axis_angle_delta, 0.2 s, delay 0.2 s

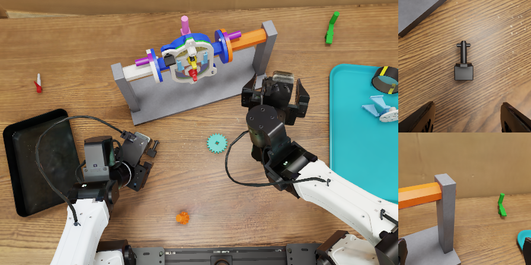R 384 -125 228, 95 -24 -20, -23 -97 8, 93. L 247 209 70, 49 -28 -83, -47 -88 1, 54. Camera 30 42 908, 33 2 -94, -2 -100 -2

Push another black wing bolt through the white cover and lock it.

right position: 0.0 0.0 0.0; rotation: -0.13 -0.70 -0.70 0.1; gripper: 9.4
left position: 2.1 -1.0 -3.0; rotation: 0.85 0.51 0.13 2.3; gripper: 5.4
